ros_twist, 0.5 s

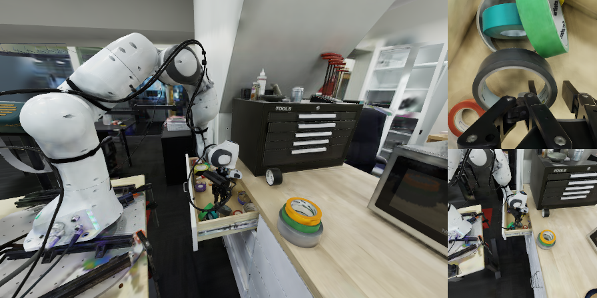R 469 53 -112, -25 -7 -97, -26 97 -1, 33. Camera 177 -538 457, 44 82 -36, 89 -46 3

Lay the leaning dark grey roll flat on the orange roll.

twist: {linear: {x: 0.000, y: 0.001, z: 0.000}, angular: {x: -0.01, y: 0.00, z: 0.00}}
gripper: {position: 0.026}
